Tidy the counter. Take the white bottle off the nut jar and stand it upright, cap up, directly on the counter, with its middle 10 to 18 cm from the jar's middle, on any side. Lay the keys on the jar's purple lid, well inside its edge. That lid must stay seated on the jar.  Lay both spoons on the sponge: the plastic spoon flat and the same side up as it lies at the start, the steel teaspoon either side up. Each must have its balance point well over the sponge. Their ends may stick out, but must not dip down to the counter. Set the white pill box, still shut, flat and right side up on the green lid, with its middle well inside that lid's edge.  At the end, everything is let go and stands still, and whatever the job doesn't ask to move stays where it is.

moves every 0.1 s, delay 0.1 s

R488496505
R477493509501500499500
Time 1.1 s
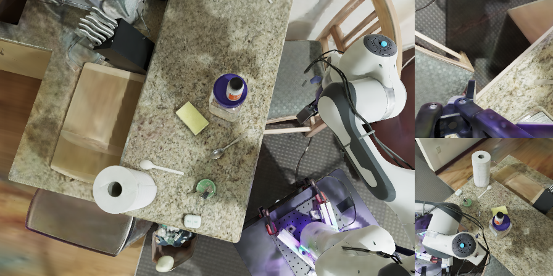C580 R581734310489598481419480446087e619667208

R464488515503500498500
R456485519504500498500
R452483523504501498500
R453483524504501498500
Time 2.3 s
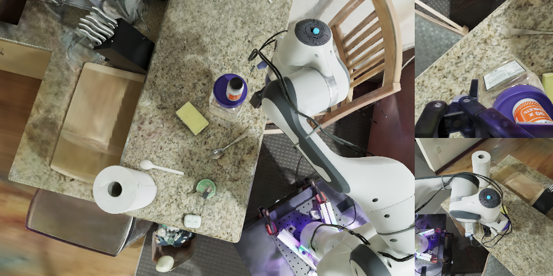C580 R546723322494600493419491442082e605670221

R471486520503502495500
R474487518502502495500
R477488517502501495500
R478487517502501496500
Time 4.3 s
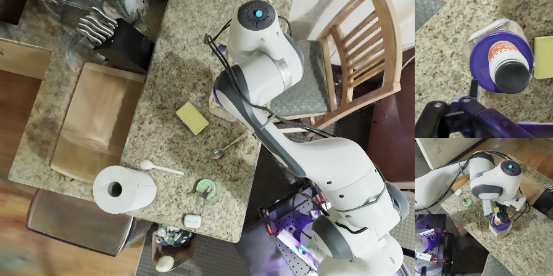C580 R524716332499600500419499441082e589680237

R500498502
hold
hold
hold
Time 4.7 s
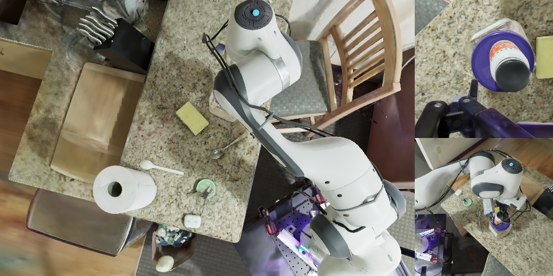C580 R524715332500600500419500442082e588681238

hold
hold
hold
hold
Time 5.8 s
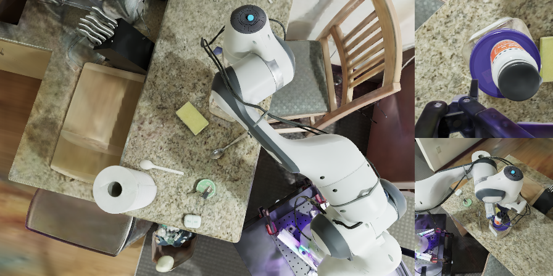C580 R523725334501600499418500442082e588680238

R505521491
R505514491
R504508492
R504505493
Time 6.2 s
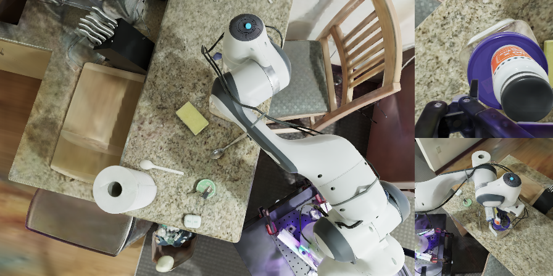C580 R523732333501600498418500442082e589679236

R503504494
R503503494
R502503495502500501460
R502503495502500501460
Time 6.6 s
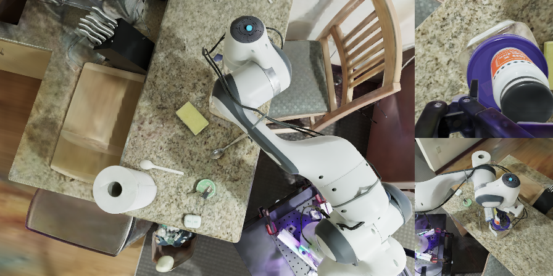C580 R523733333501600498419500442081e590678235

R503503495501500501460
R504504495500500500460
R504504497500501500460
R502504499500501500460
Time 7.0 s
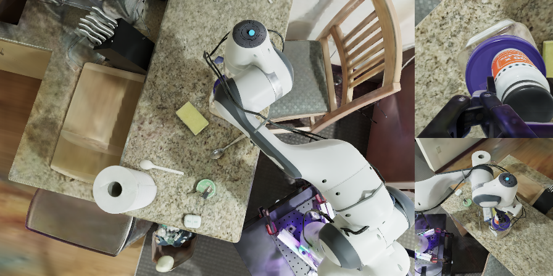C580 R524732332499600500419500442052e592677233

R501504500499501499460
R501504501499500499460
R500504501499500499460
R500504501
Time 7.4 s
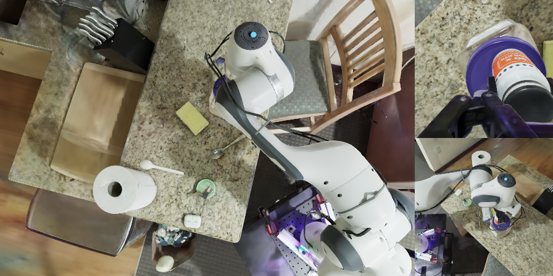C580 R524732331499600501418500442051e592676232

R500504501
R500504501
R500504501
R502495502
R504486503
R515482509
R524478516499501500490
R531478524500501501490
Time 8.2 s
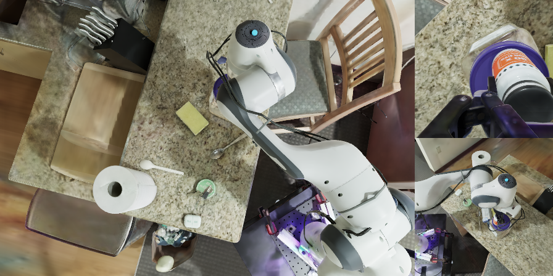C580 R527732331501600499418500443051e592676233

R535480527501502501490
R536485529
R534489528501502502490
R530495529
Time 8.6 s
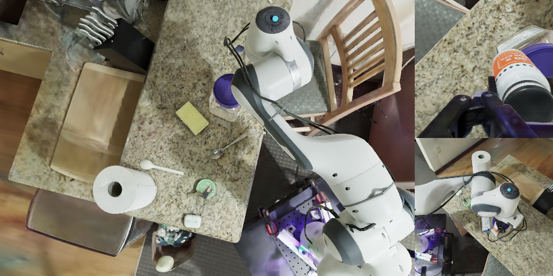C580 R539730338502600499415501447051e594677234

R527500530501502502490
R520508532501502503490
R514513535502502503490
R505519536502502504490
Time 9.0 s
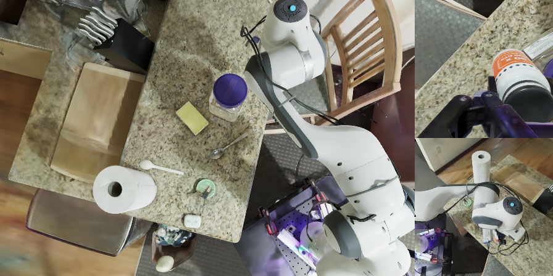C580 R549734345504600498413502451051e595678237

R499523535502502504490
R493525534502502505490
R490526533502502505490
R488526532502502505490
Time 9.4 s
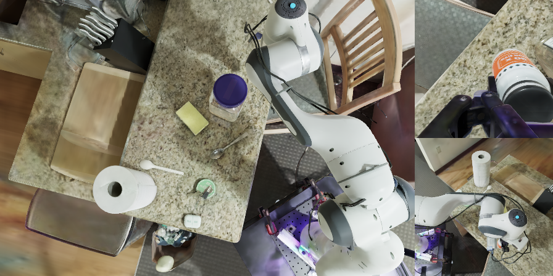C580 R552745353504600498411502454051e594681242

R488526531503503504490
R488527529503503504490
R488528527503504504490
R489516521502503505490
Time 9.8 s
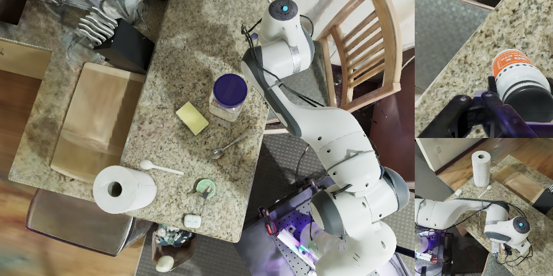C580 R551757359504600498410503456051e591685247

R490514518502504505490
R491511515503504505490
R491510514503504505490
R492505511503503505490
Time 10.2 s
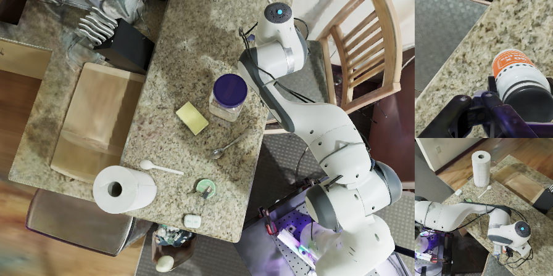C580 R550766362504600498409503459051e589688251

R492504509502502505490
R493502508502502505490
R493501507502501505490
R493501507502501505490
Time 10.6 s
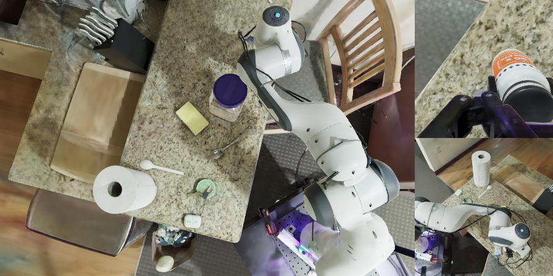C580 R550771362504600498408503460051e589689252

R493500507502501505490
R492500507502501505490
R492499507503501505490
R492498507503501504490
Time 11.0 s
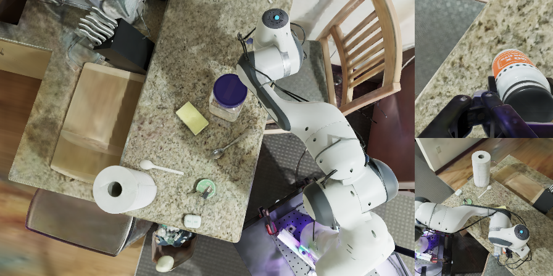C580 R550774363504600497408502461051e589690252

R492495507502501504490
R492492506502501504490
R492491506502501504490
R492491506502501504490
R492491506502501504490
R492491506502501504490
R493492506502501504490
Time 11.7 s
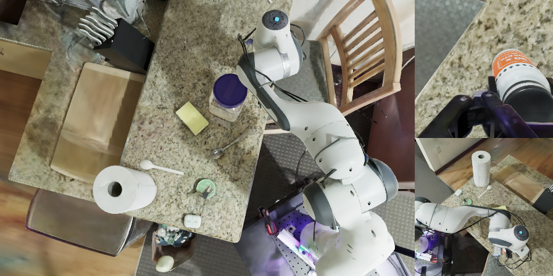C580 R550775363503600498408502461051e588690252

R495492504501501503490
R497493503
R499495502
R499497500
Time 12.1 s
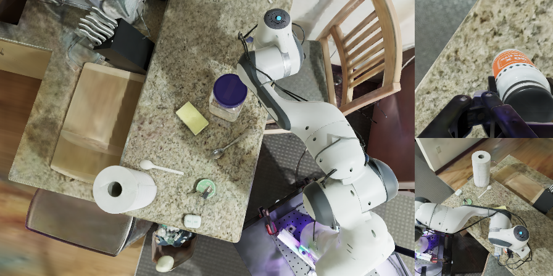C580 R549774365500600500408500462051e589690252

hold
R500500498
R500500497
R501500498
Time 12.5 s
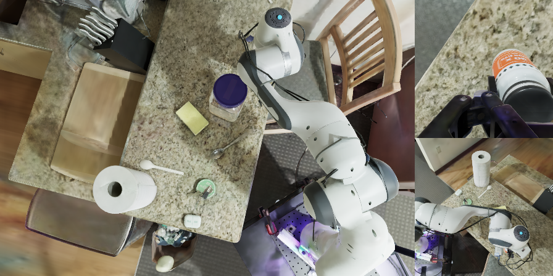C580 R548773365500600500408500462051e589690252

R501500498
R501500498
hold
hold
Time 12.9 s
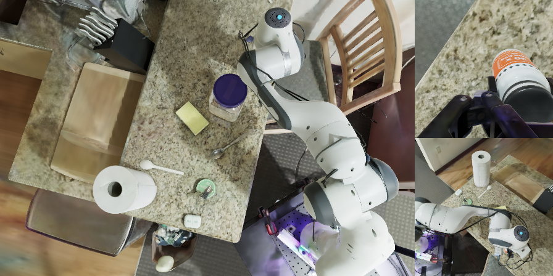C580 R548773364500600499408499462051e589690252

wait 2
R500502500
R500505500
R500507500
R500509500
R501509500
R501509500
R501509501
R501508501
R500508501501500500522
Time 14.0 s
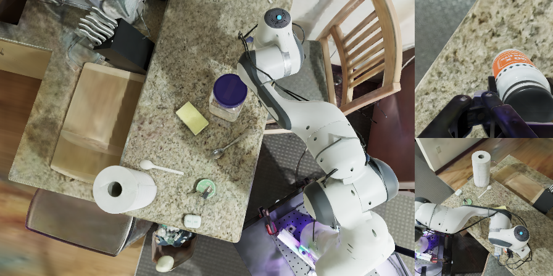C580 R548774364500600499408499462051e589690252

R500507502501500500522
R500505503502500500522
R500503502501500500515
R500502501501500500507
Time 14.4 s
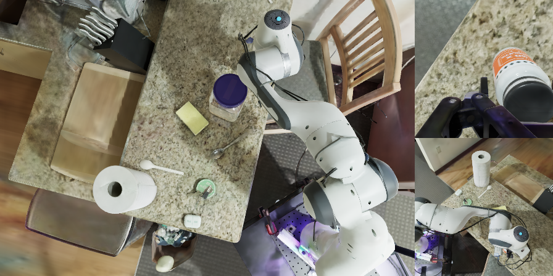C580 R548775364500600499407500462065e589690253

hold
hold
hold
hold
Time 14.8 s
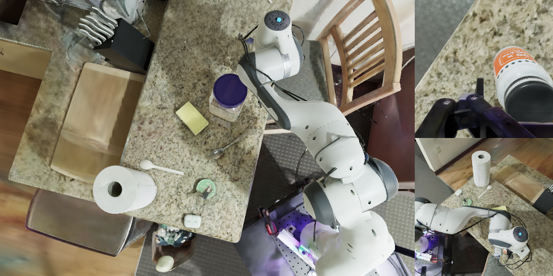C580 R548776364500600500407500462072e589690252

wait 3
R500489499
R500479499
R500459499
R501441499
R500428493499498499500
R500422489499497498500
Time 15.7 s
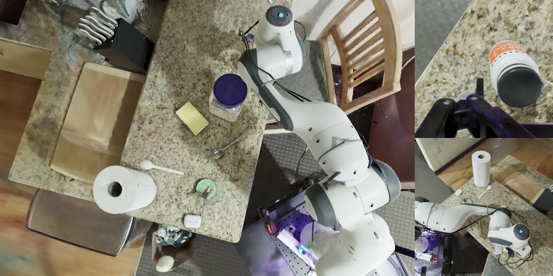C580 R547767364498600501408499462072e590688251

R497432480499497497500
R493443473499496497500
R489461466499496496494
R487472461499497496494
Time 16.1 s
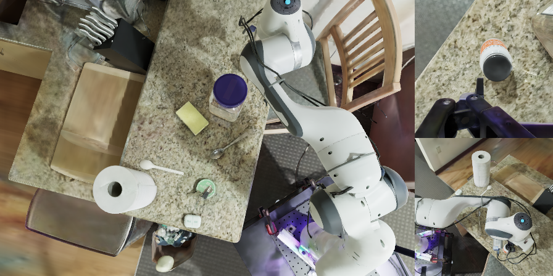C580 R546748360498600501409499459072e591685248

R487483457499497496493
R488490453499497497500
R489494450499497497500
R490495449499497498500
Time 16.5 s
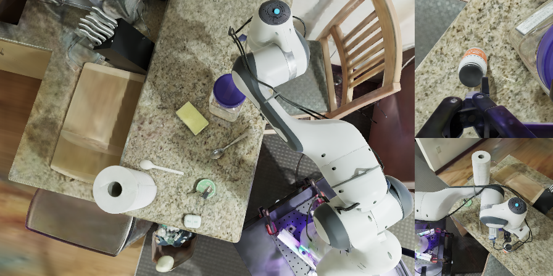C580 R539741348500600501411501455063e592680240

R490495450500497498496
R490496451501497498500
R489496452501497498493
R489497452501497499500
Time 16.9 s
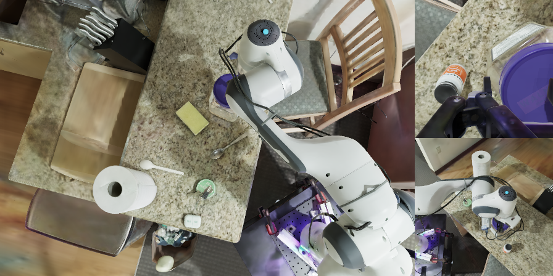C580 R533740335502600500412502452059e594676232

R489497453502498499500
R490498454502498499500
R490500454502498498500
R490501454501497498500
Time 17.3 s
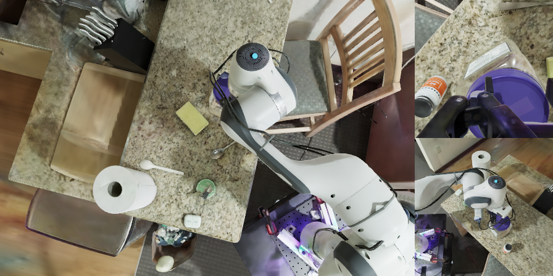C580 R527739321502600501413502450056e598672224

R490504455501497498494
R489506456502497499494
R490509457502497499493
R490511458502498499500
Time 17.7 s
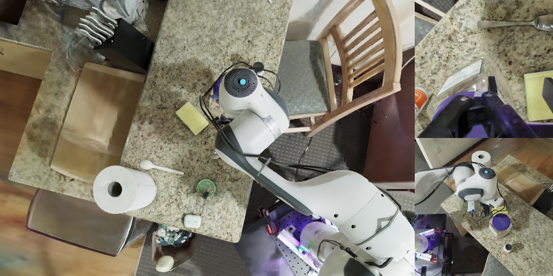C580 R522740309503600501415503447050e600670219

R491514459502498499500
R491516460502498498500
R491519461502497498495
R491520462502497498495
